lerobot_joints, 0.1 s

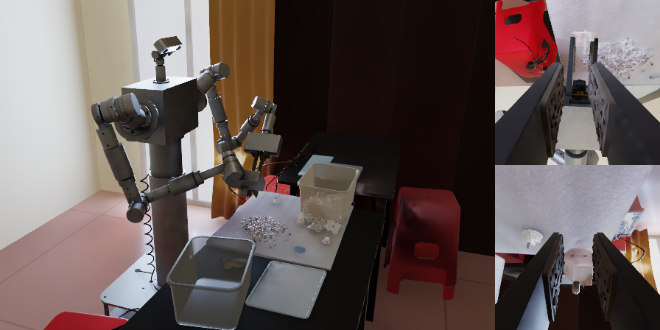R joints 113 -116 -91 -97 35 90 121, 346 11 67, 8 67 -74, -100 6 -5, 19. L joints 64 110 -76 -114 -44 97 -144, 338 76 147, -1 -70 -71, 100 -2 1, 16. Camera 936 -1678 843, -32 88 -34, 94 34 0
{"right_j1.pos": 112.8, "right_j2.pos": -115.9, "right_j3.pos": -90.6, "right_j4.pos": -97.2, "right_j5.pos": 35.3, "right_j6.pos": 90.0, "right_j7.pos": 121.4, "right_grip.pos": 25, "left_j1.pos": 64.4, "left_j2.pos": 110.4, "left_j3.pos": -76.3, "left_j4.pos": -114.5, "left_j5.pos": -44.0, "left_j6.pos": 97.0, "left_j7.pos": -143.9, "left_grip.pos": 21}

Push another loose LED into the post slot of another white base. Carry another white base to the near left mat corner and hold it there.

{"right_j1.pos": 128.7, "right_j2.pos": -117.1, "right_j3.pos": -93.7, "right_j4.pos": -89.7, "right_j5.pos": 22.7, "right_j6.pos": 100.8, "right_j7.pos": 130.6, "right_grip.pos": 17, "left_j1.pos": 66.1, "left_j2.pos": 109.5, "left_j3.pos": -81.2, "left_j4.pos": -116.8, "left_j5.pos": -46.4, "left_j6.pos": 100.6, "left_j7.pos": -141.1, "left_grip.pos": 21}
